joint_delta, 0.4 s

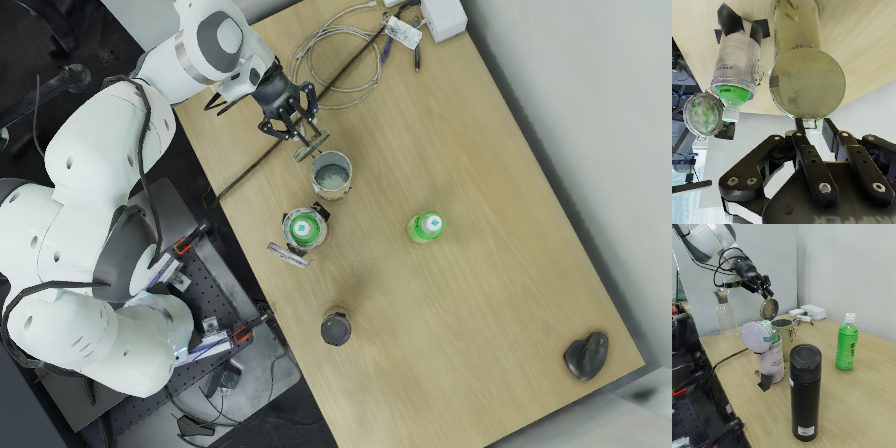R joints 29 17 5 -116 -48 100 138, 506 120 256, 11 -77 -62, 99 14 0, 27. Camera 399 -127 1361, 4 6 -100, 81 -58 0

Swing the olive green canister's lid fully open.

R501499500498500496498513
